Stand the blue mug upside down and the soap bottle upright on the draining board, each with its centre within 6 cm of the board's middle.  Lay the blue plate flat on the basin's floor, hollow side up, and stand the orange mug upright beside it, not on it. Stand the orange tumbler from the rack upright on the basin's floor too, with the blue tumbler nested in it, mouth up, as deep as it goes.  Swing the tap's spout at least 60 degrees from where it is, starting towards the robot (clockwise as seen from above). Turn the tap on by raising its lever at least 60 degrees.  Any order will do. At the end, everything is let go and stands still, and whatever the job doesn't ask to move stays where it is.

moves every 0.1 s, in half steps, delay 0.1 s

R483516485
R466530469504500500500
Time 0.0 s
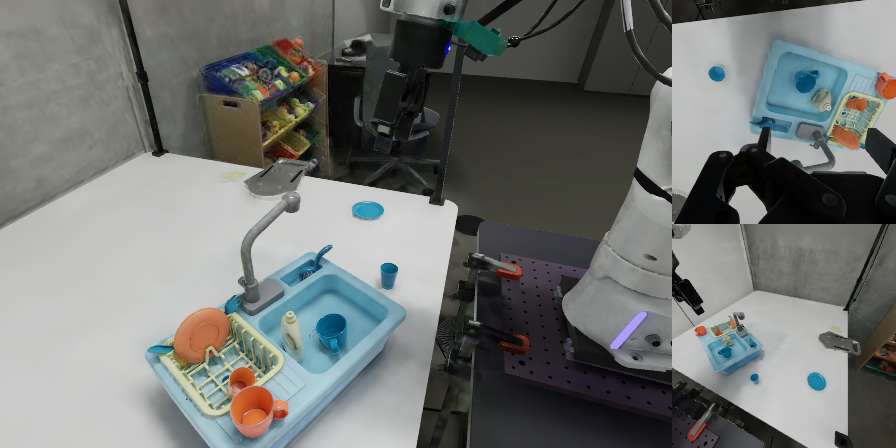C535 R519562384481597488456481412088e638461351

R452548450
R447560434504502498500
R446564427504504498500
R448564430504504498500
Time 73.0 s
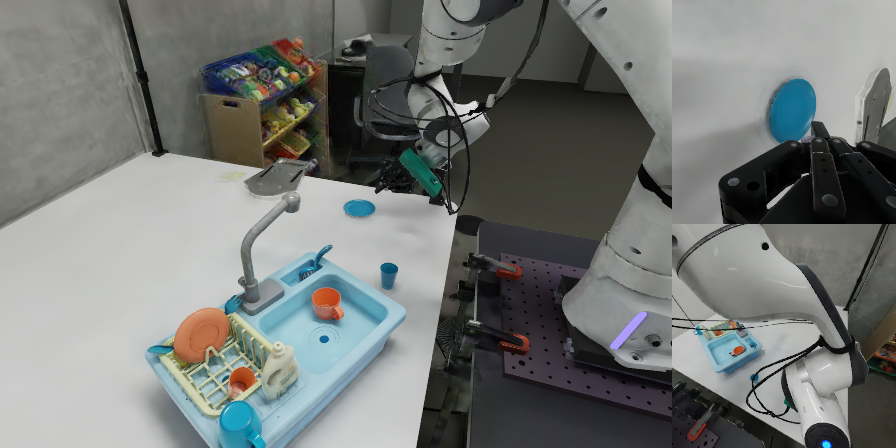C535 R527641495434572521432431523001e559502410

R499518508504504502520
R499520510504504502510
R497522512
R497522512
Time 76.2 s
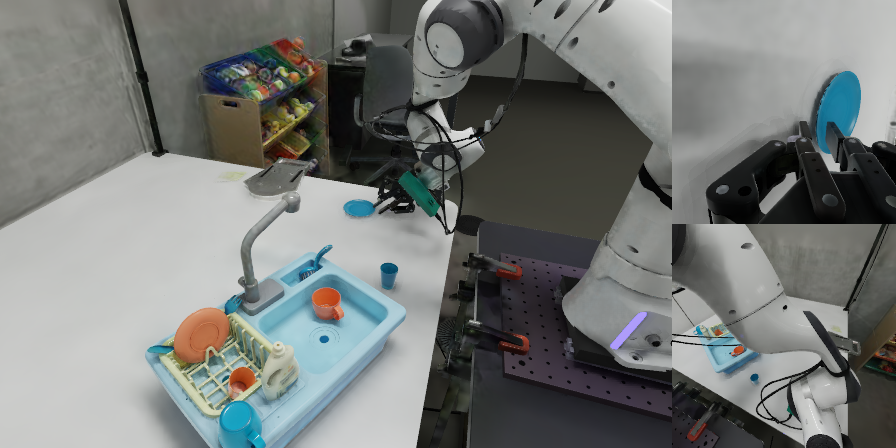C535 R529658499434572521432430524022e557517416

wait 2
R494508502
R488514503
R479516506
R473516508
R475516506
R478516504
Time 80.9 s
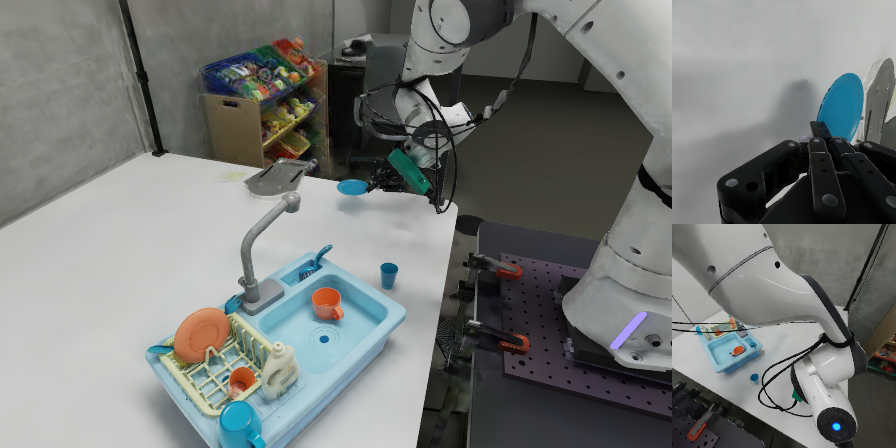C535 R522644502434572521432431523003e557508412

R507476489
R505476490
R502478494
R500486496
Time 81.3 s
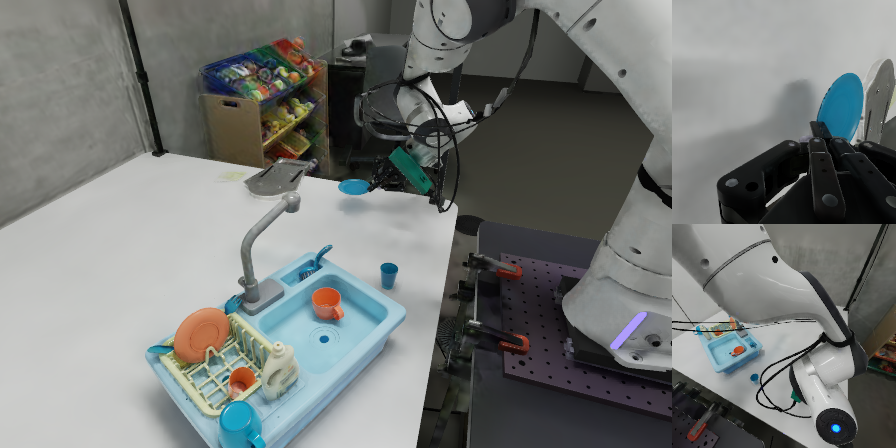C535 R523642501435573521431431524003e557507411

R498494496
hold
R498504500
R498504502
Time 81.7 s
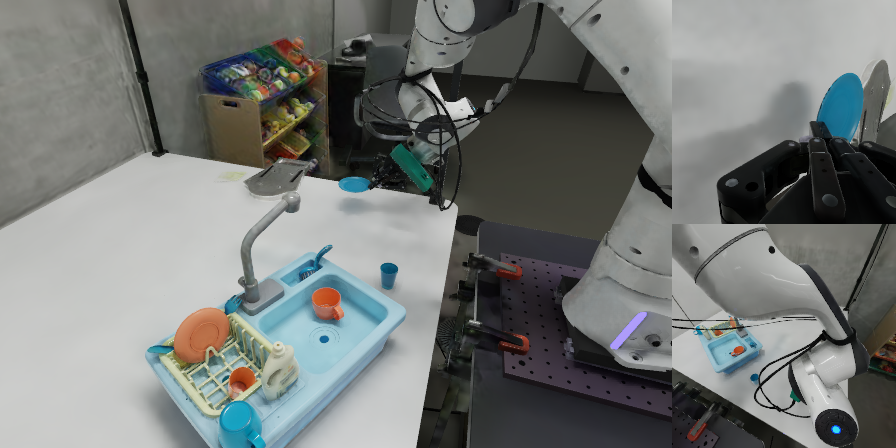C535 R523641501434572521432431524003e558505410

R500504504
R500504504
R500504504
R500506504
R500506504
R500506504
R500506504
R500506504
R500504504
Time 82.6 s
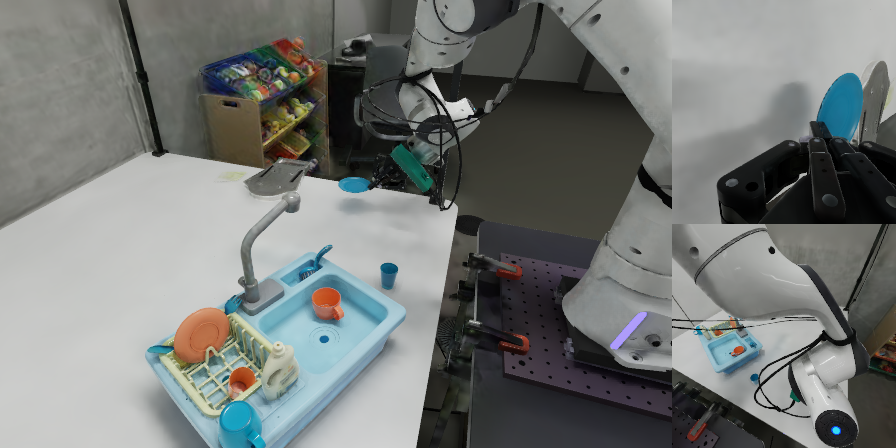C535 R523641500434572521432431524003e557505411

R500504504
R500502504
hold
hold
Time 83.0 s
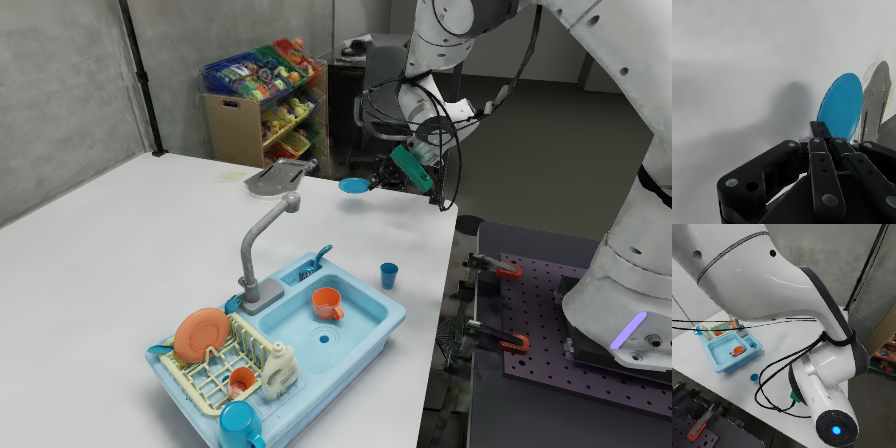C535 R523641501434572521432431524003e557506411

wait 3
R496490472500498500497
R495482441500496498497
R495480435
R491468417500494496497
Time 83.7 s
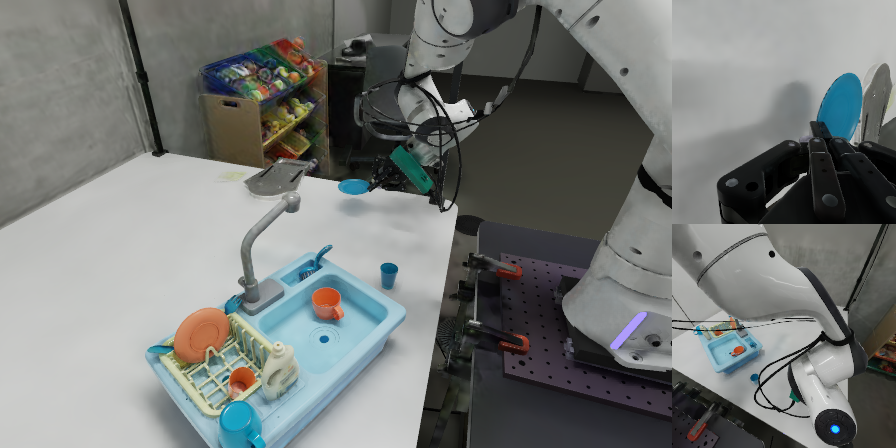C535 R522642499434573520431431523003e557505410

R489456407502494496497
R490448399502494494497
R495452413502496494497
R495450409502496494497
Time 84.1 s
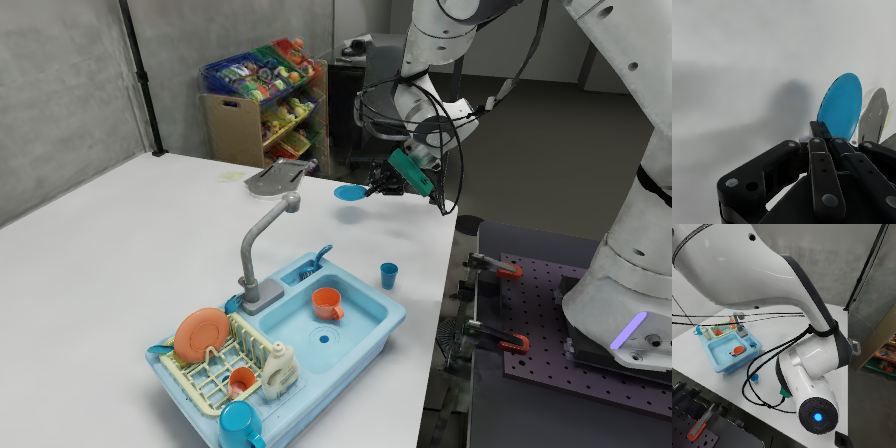C535 R520639488435574516429433521003e556500405

R495448407502496494497
R496448399502494494497
R499454416502496494497
R497452411502496494497
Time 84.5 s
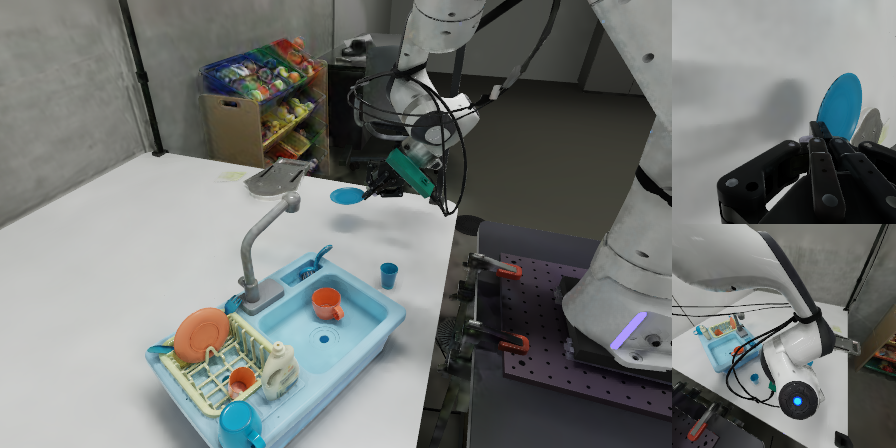C535 R517635477436575514427434519003e556493398

R495450407502494494497
R492448399502494494497
R495454413502494496497
R493454409502494494497
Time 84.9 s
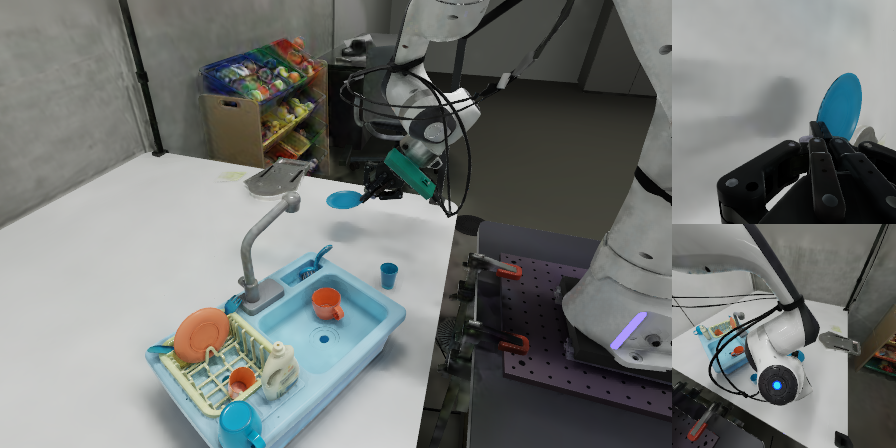C535 R515631466437577512425436517003e557486392

R493454407504494494497
R492452397504494494497
R495456413502494496497
R493456409502494496497
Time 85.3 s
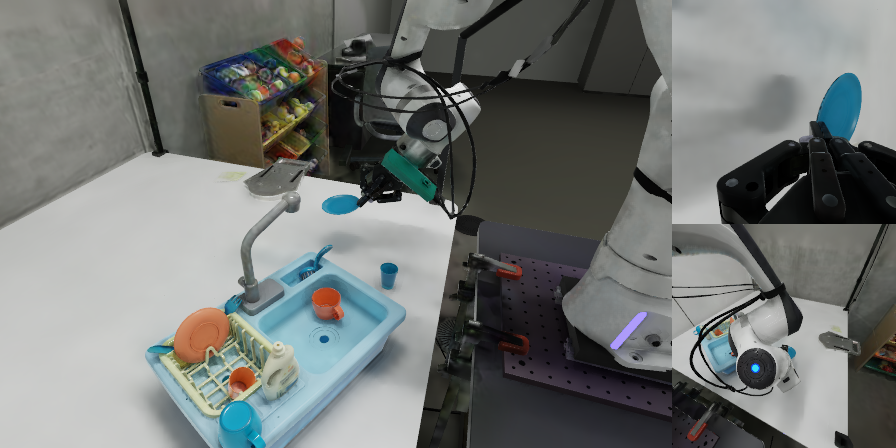C535 R512628455439579509422438513003e560481386

R493456409502494496497
R492456399502494494497
R495462415502496496497
R493462411502494496497
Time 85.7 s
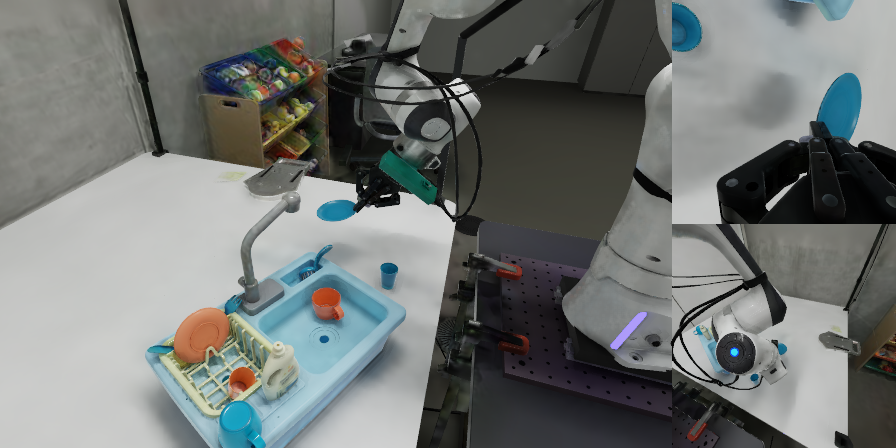C535 R510624443441580507420440511003e563476380

R493462409502494496497
R492462401504494494497
R495466417504496496497
R495466413504494496497
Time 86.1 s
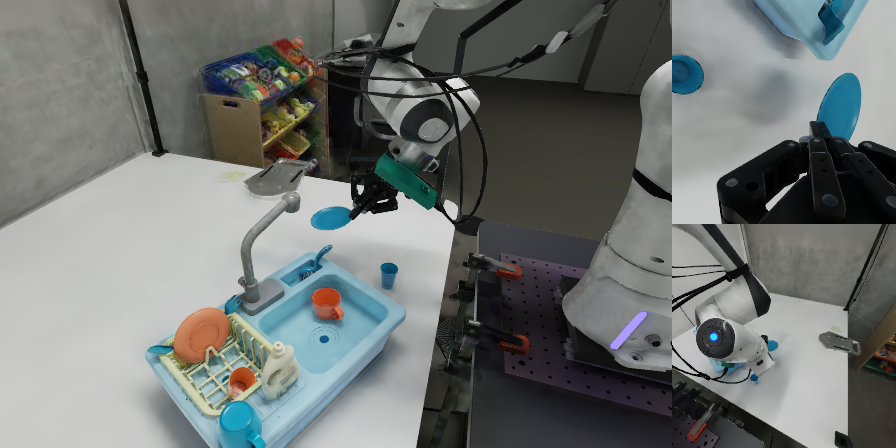C535 R507622432442582505419442508003e566472376

R495468411502494494497
R494468403502492494497
R496472419502494496497
R495472415502496496497
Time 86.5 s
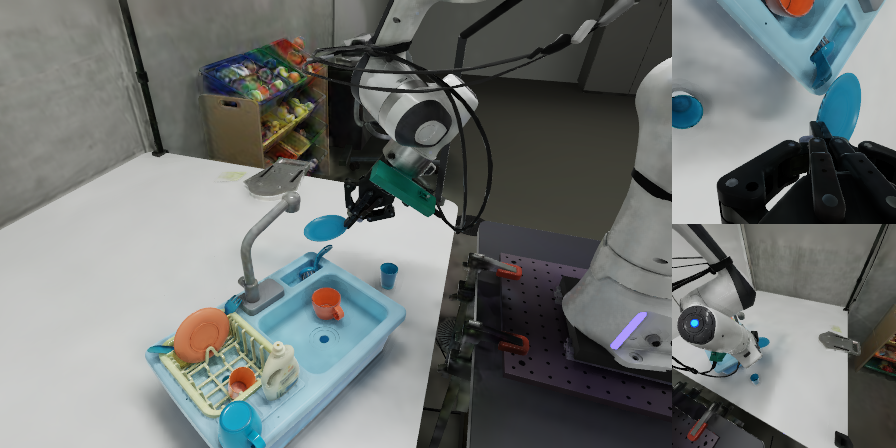C535 R504620420444583503417444505003e568470371

R495474413502496494497
R492474403502494494497
R496476419502494494497
R497476417502494494497
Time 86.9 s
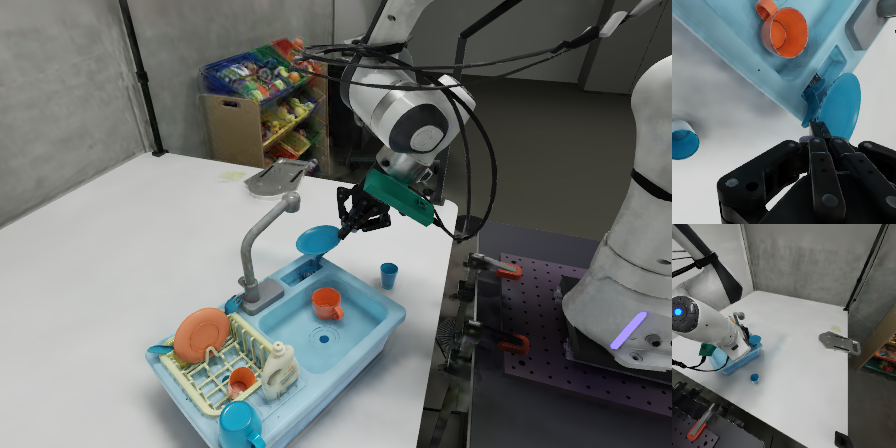C535 R500619409446584501416446502003e569468367

R497476415502496494497
R496476405500496494497
R498478420500496494497
R497482417500496494497
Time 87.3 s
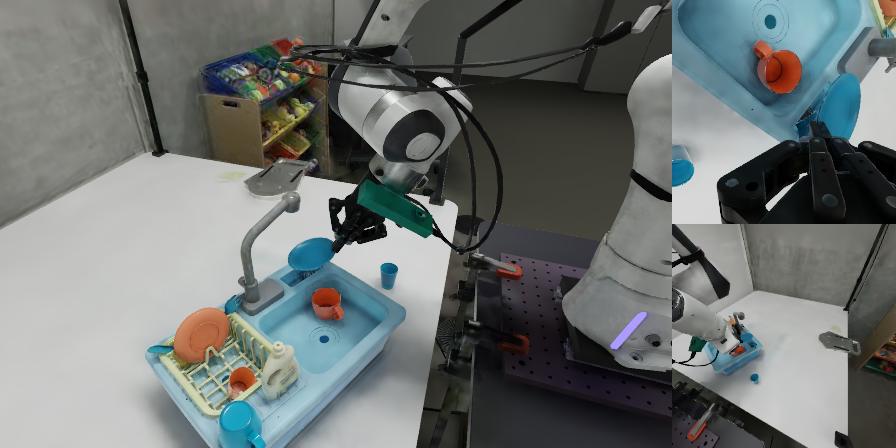C535 R498618399447585499415447499003e570468364

R493486417502496494497
R487488411502496494497
R488488427502498494497
R488504429502498494497
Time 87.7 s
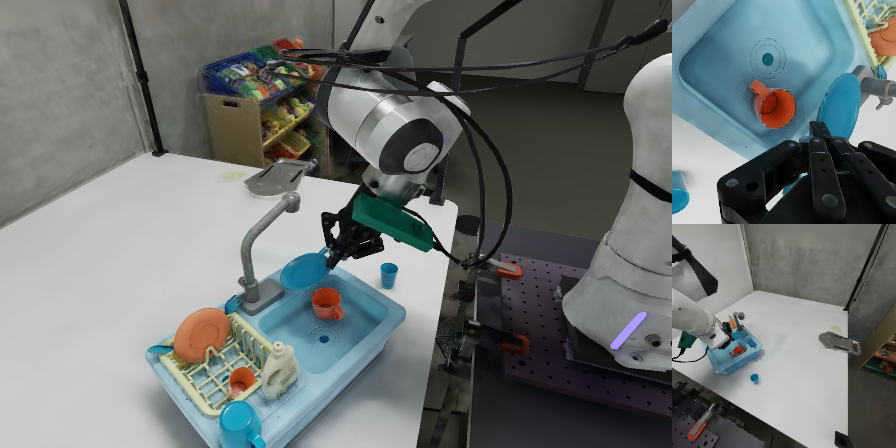C535 R495618385450586496414449495003e570468359

R487522433502498494497
R492524449502498494497
R495542459505498492497
R497554466505498492497
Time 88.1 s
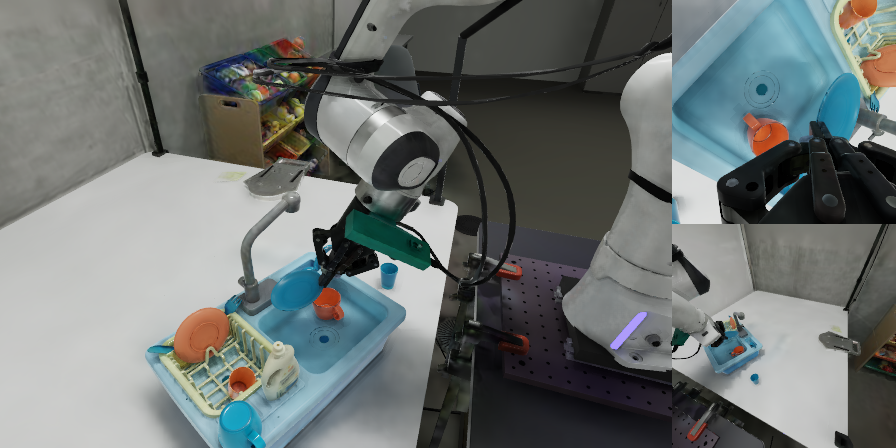C535 R492620375450587494414450494003e567469356

R498568474506498495497
R500576478504498494497
R501560488504498496497
R500554498
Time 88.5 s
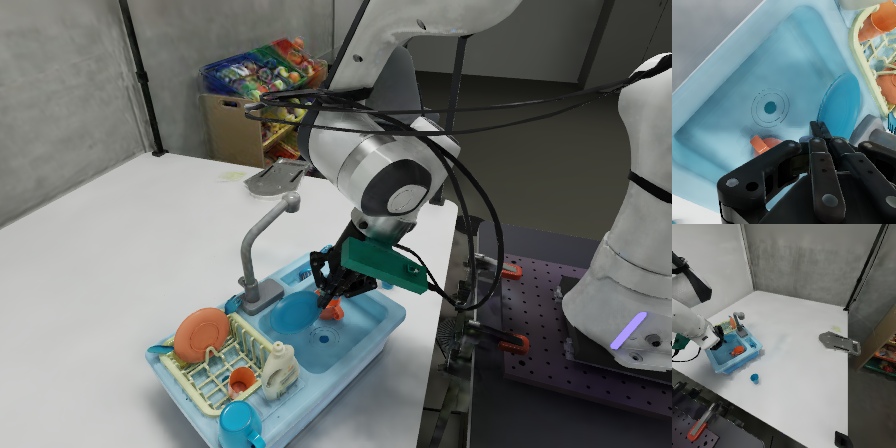C535 R492627371452588494413452494003e562473353

R498546504
R498540504
R500532502
R502528500
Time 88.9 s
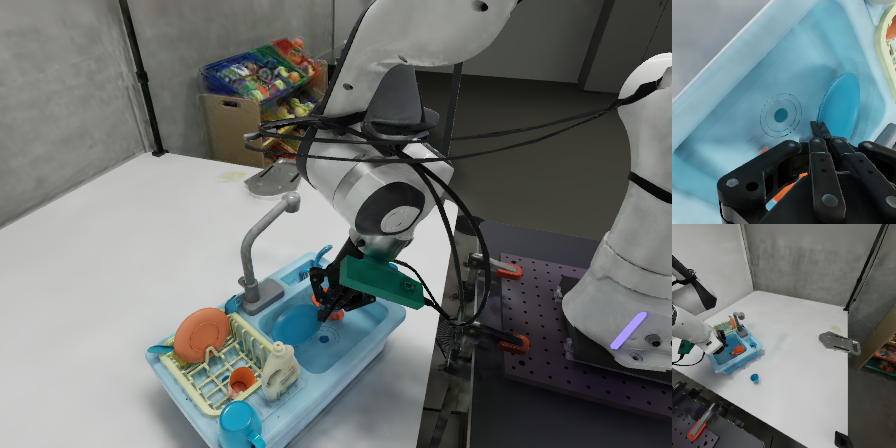C535 R492636370453588494412453493003e555479351

R504522498
R506520498e488516473
R506518498e490514473
R508518499
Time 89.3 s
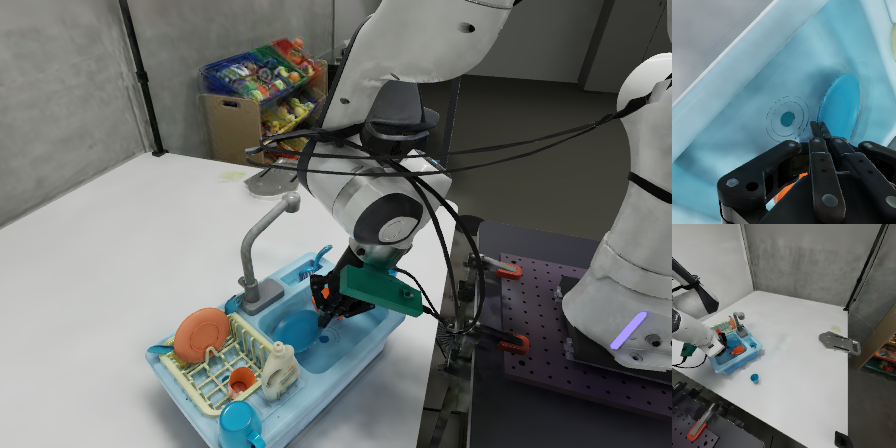C535 R492639371453588494412453493003e553481349

R508518497
R508512499
R506506500
hold
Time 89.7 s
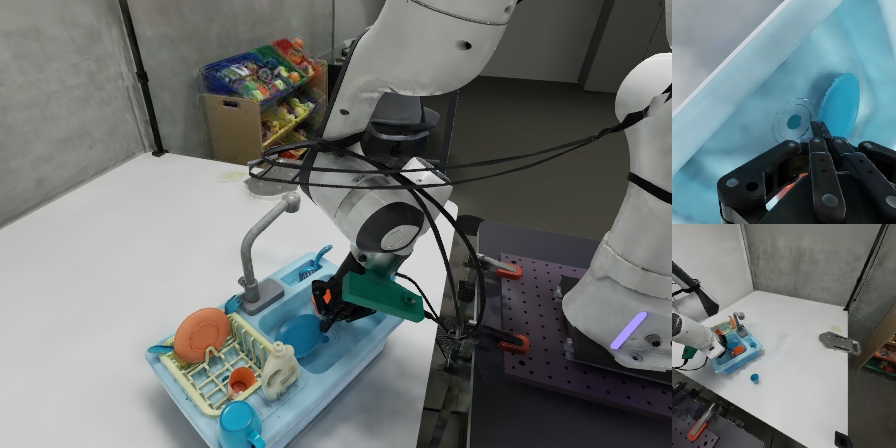C535 R493642370453588494412453492003e551483347

hold
R502498498
R502498498
R504498498
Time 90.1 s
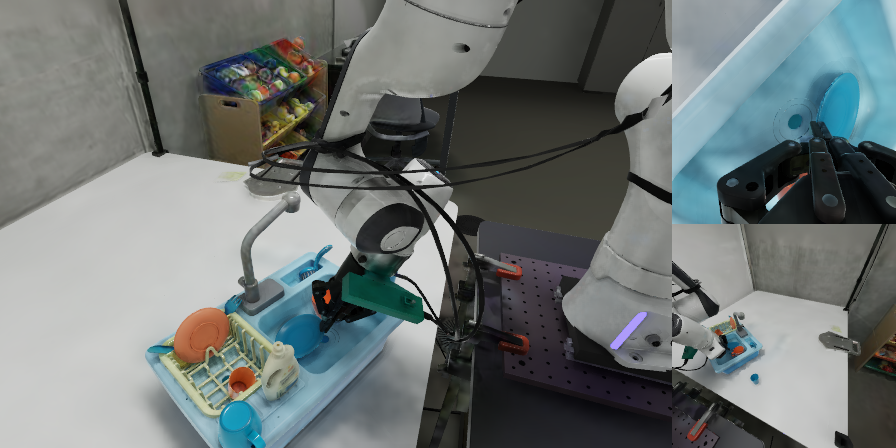C535 R493642370453588495412453493003e551484347

R504498500
R504498502
R506500502
R506500502
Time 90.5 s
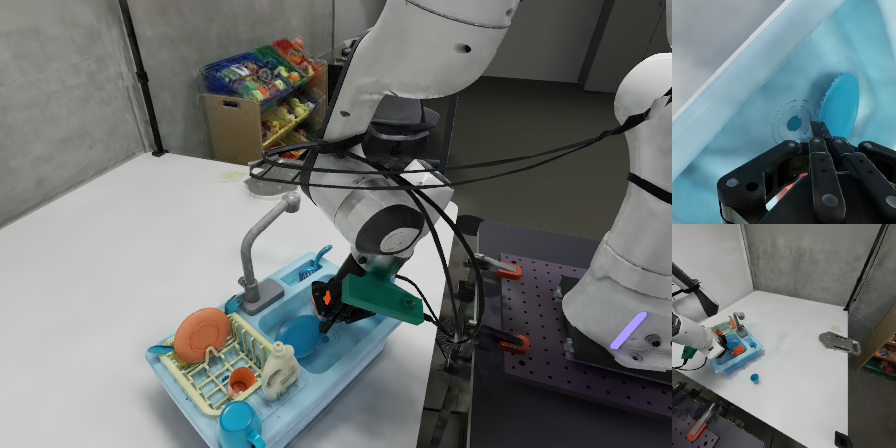C535 R493642370453588495412452492003e551483346

R504500502
hold
hold
hold
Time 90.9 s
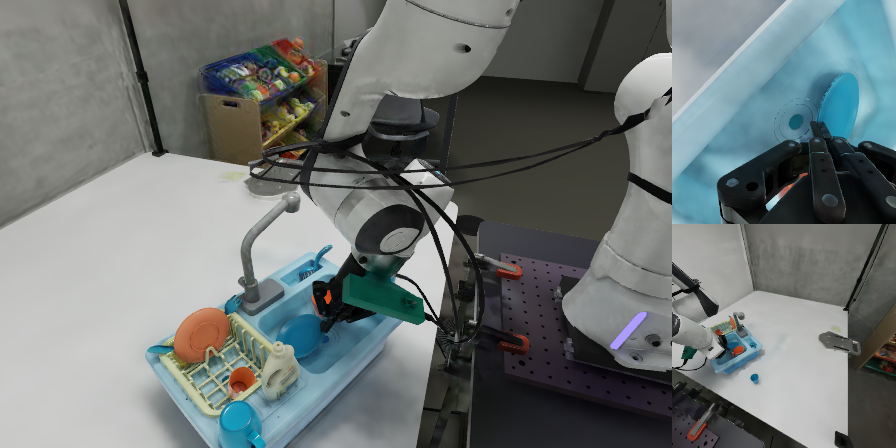C535 R493642370453588496412453492003e551484346

hold
R498506500
R494512500
R494518500
R494524500
R494524500500500500514
R494524500500500500514e485522485
R494522500500500500514
R492518497
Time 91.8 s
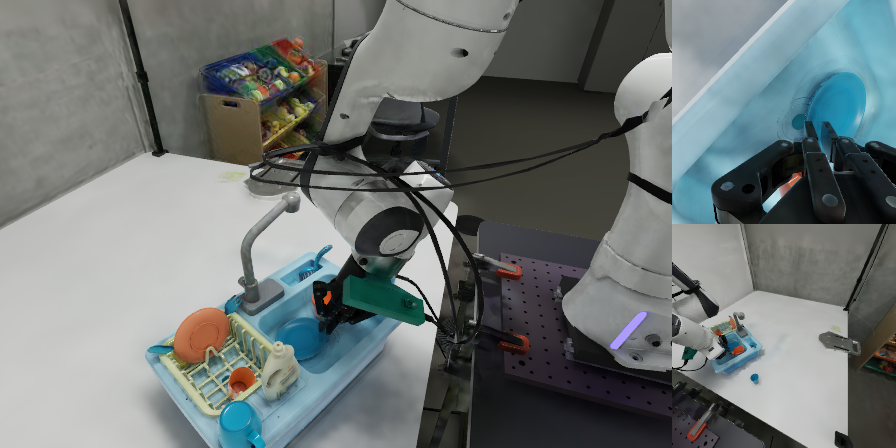C535 R494644371454589496412454492015e550484346

R488512495
R486508495
R490504497
R494504500
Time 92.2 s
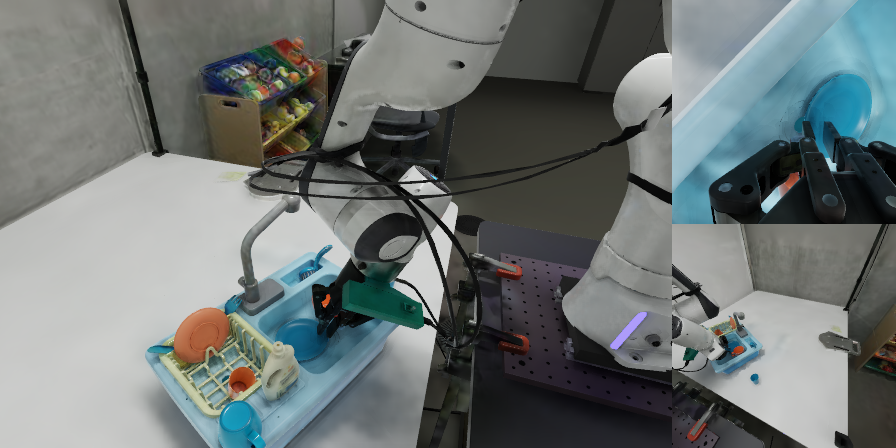C535 R493645370454589496412454491017e550486344

hold
hold
hold
R518486497
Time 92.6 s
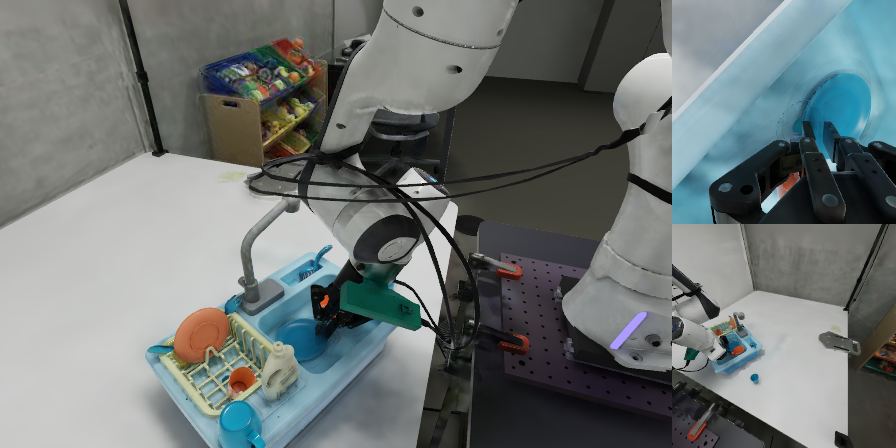C535 R492646370453588496412453492017e549487344

R534476497
R535452495500498498500
R529428492500494498500
R487406485503484490507
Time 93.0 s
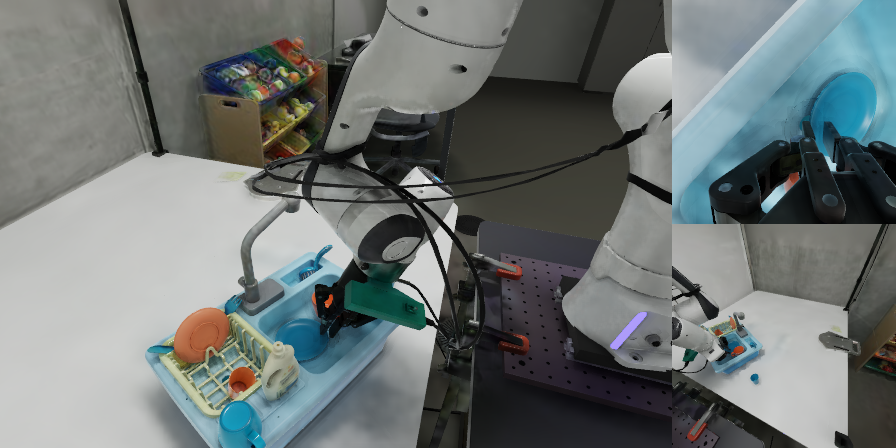C535 R495645371454589497412454492017e550485344

R453394482507472483507
R440402477506470480512
R431414484507476487506
R442434499507482491505
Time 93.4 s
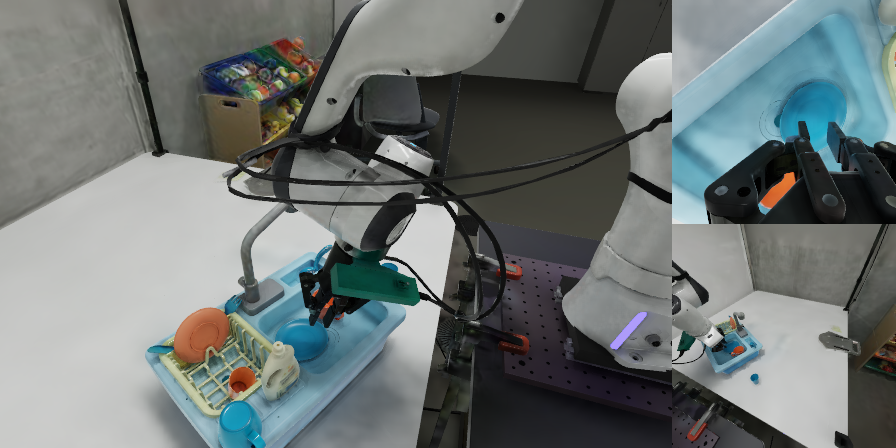C535 R489634367463593493409462480028e555479348

R454448504507484491500
R468460501505488492500e523478512
R469462487505484490506e528478482
R480464480505484490506
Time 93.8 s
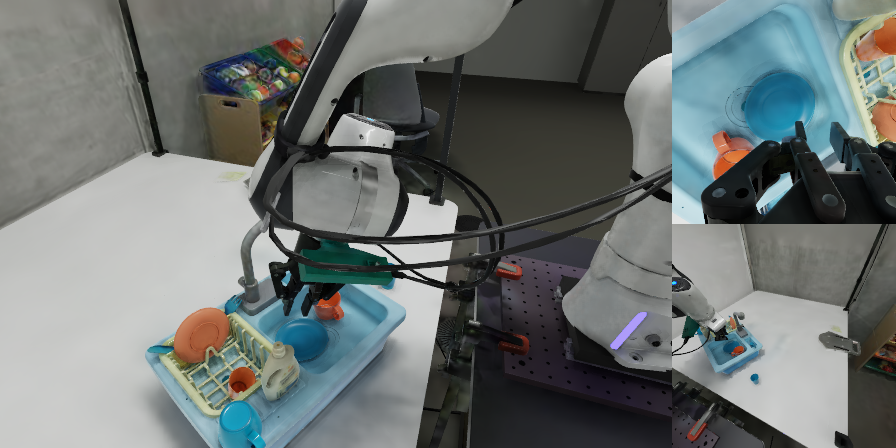C535 R480628367468595494410468472031e556477353

R469458465505478484505
R477460466503482486500
R467466457505478482506
R456474446506474480506
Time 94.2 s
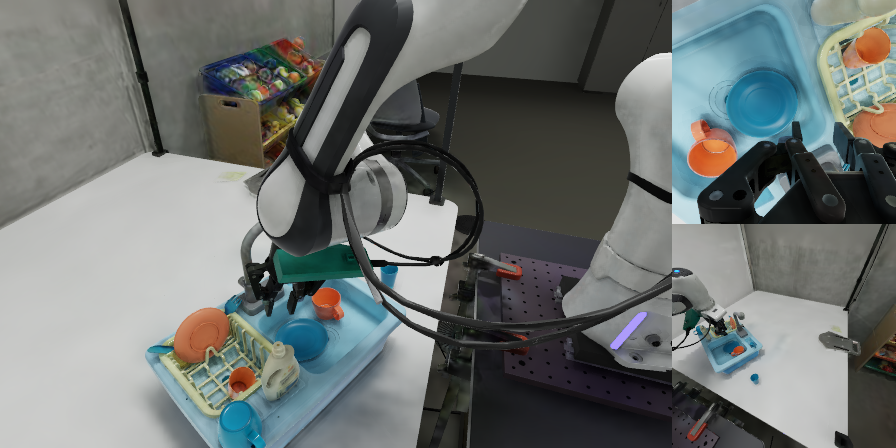C535 R475625365474596495411474463036e558477348

R458482452505476482506
R456500444508476481509
R461518439510474479507
R465528441510474479506
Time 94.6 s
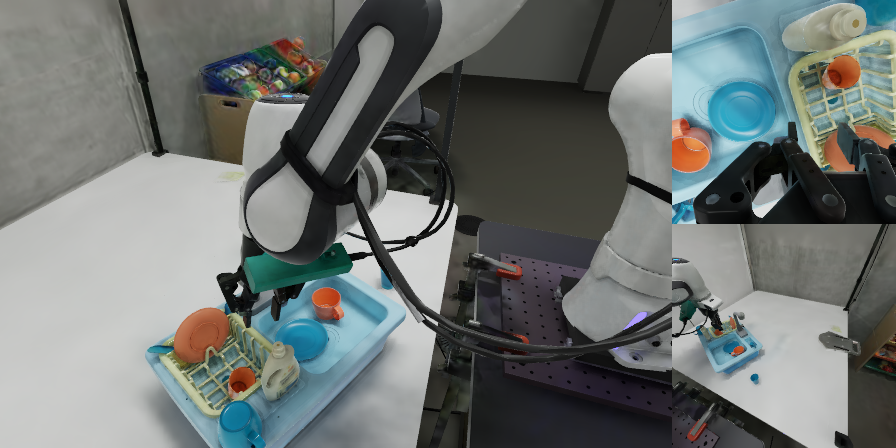C535 R469621355484599494414483451047e559478340

R469534441510476481506
R474534452509478483506
R479530460507482485505
R484524469507484487500
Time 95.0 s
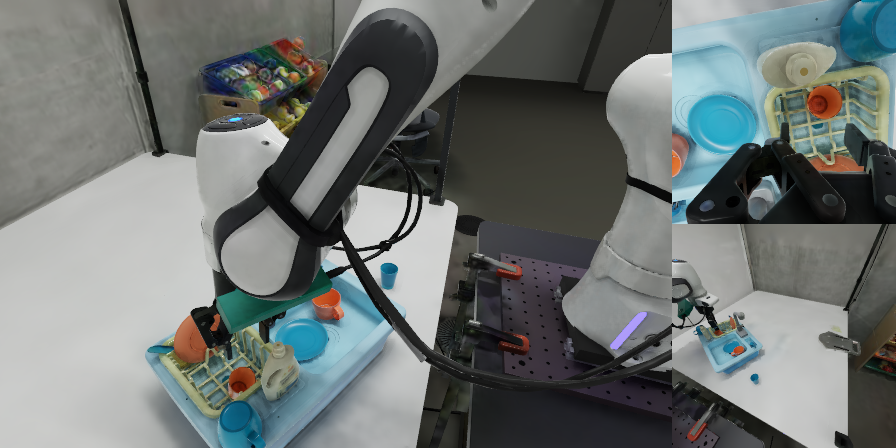C535 R465624345492600496419491442056e556482335

R488518477505486488500
R491512485505490490500
R496512494503492492500
R500512498502494494500
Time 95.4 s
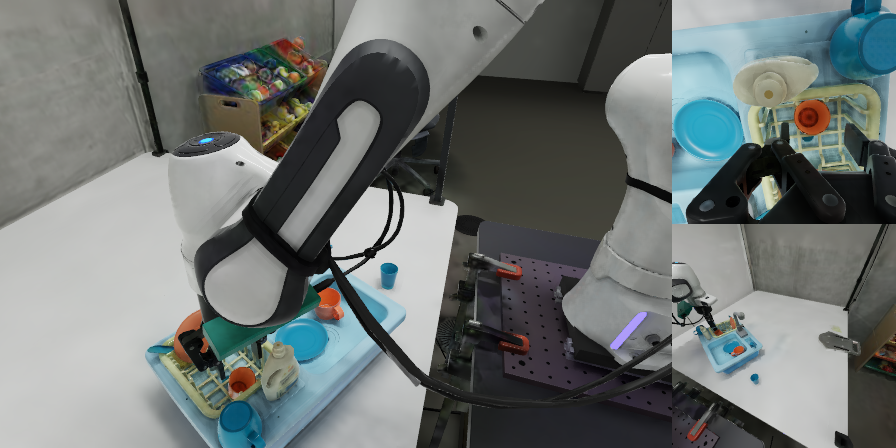C535 R463628340497600498423496437056e553487331

R502516498502494494500
R504518496502494494500
R504518494502494494500
R504514494502494494500
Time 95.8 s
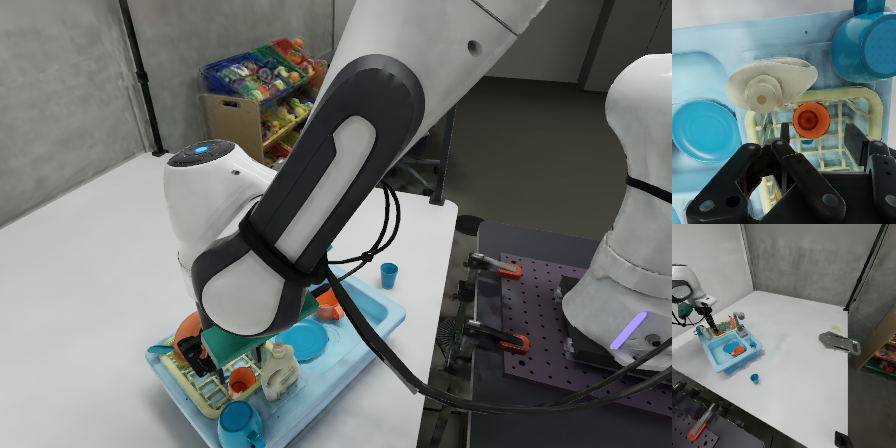C535 R463630339498600499423498436056e552488330

R504510496500494494500
R504504498500496496500
hold
hold
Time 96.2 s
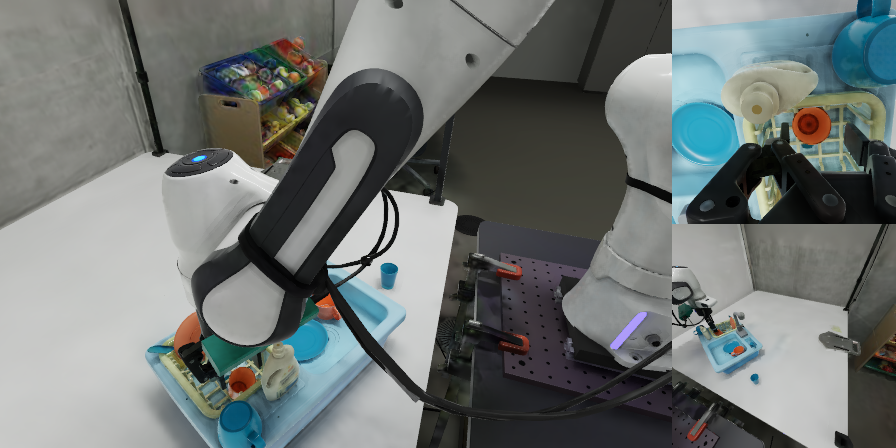C535 R463631339498600500424499435056e552489329

hold
R498514500
R492530499
R490542499
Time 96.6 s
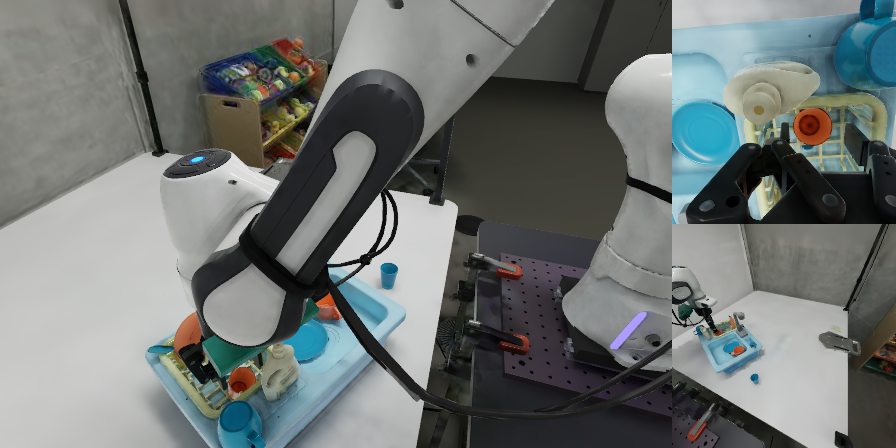C535 R463632339499600500425500434056e552490329

R490550501
R490546501
R490538501
R488526501
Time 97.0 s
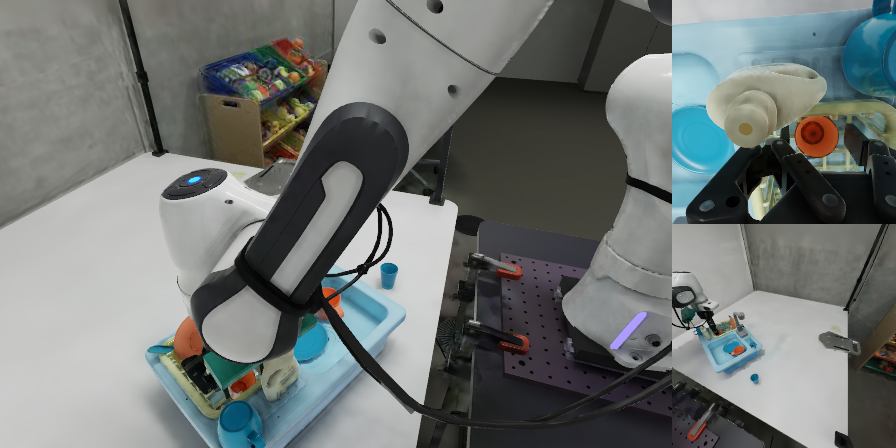C535 R463637339501600501425501434056e549493329

R488516499
R488508499498500504460
R490504497496500504460
R490504497496500504460
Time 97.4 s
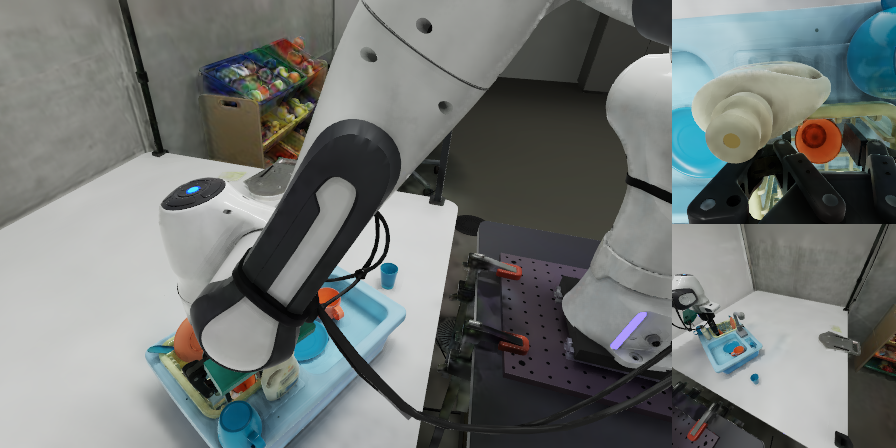C535 R463640339502600501425502434049e548495329

R492504499496500504460
R494504500498500504460
R498504500498500502460
R502504498500498500460
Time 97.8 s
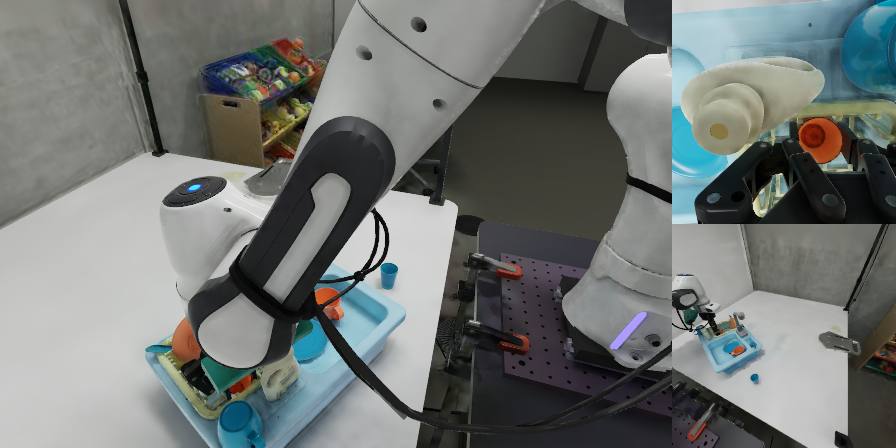C535 R462640339500600500424500434041e547495330

R504504498
R504504498
R504504498
R504504498
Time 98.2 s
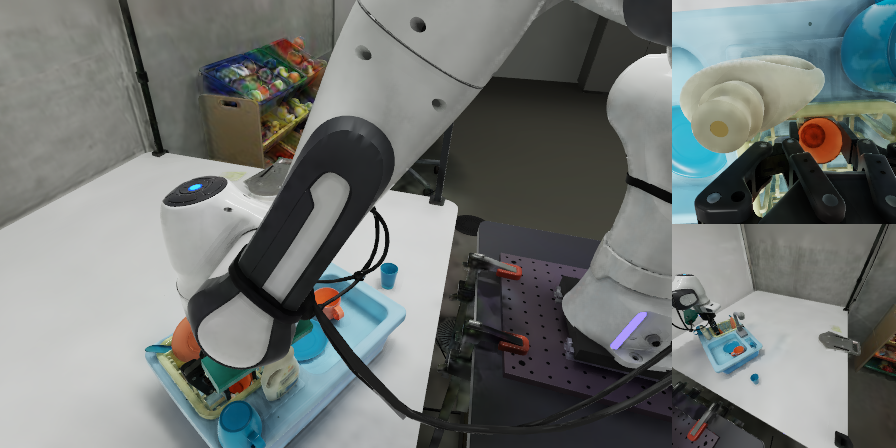C535 R462640339500600500425500434041e547495330

R516476503
R528450506
R529414512500502498490
R531378517
R550358532494510496490
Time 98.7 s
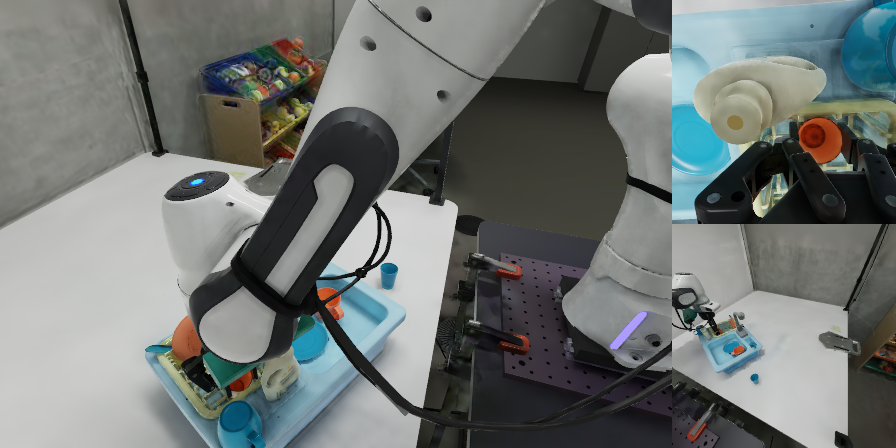C535 R462637339499600500425499434041e549493330

R573356542489518489490
R598386552483526485490
R612416559479532482490
R608442551479530484490
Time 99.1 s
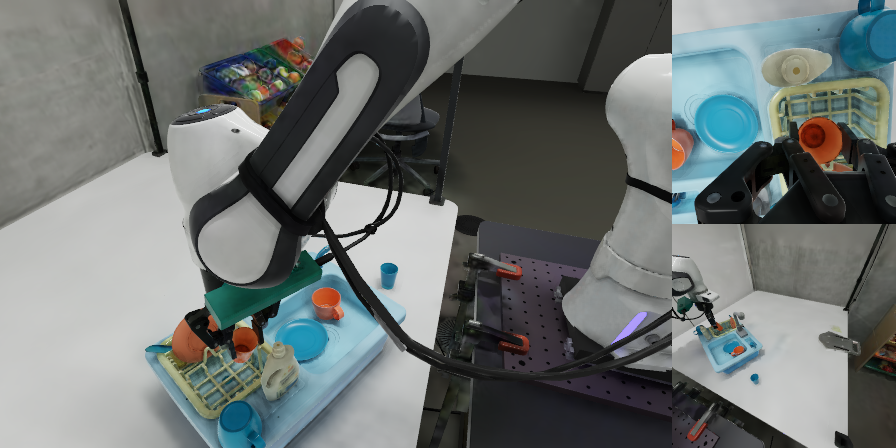C535 R467621345501600495421498439041e556482335

R604468549477534484490
R600484548475534482490
R585490539477530484490
R581500537479528486490
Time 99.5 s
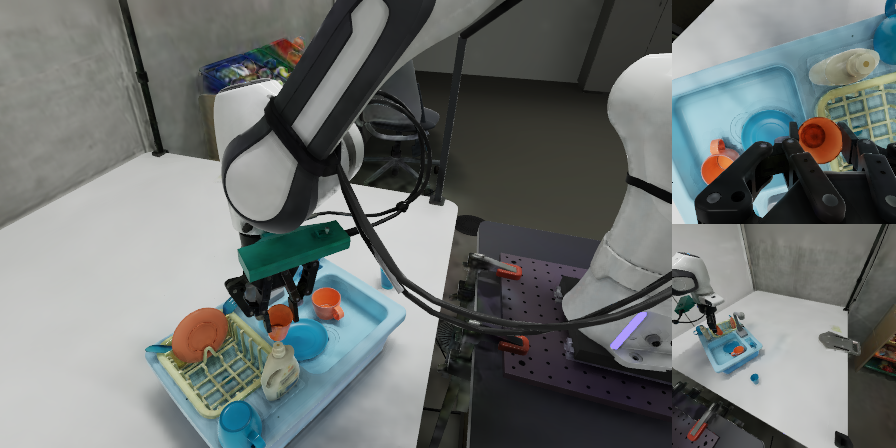C535 R479619354507599485412499453041e560476342

R581508535479526488490
R586514531477526488490
R588520531475528488490
R584524531475528488490
